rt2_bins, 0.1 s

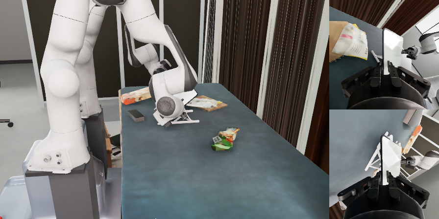R 460 -6 102, 30 88 -38, -56 48 67, 17. L 456 280 107, 34 -85 -40, -53 -52 66, 17. Camera 249 -1242 591, 11 92 -37, 99 -12 -1

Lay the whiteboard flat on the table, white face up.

0 131 128 134 128 128 128 254 129 128 129 128 129 128 255
